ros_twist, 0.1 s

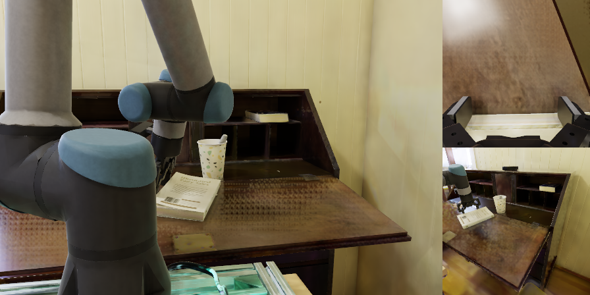R 417 -63 8, 20 16 -97, 93 -36 13, 85. Camera -480 -62 280, 97 -17 -18, -18 -98 0

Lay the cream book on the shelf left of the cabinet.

twist: {linear: {x: -0.036, y: -0.029, z: -0.003}, angular: {x: -0.03, y: 0.01, z: 0.03}}
gripper: {position: 0.085}
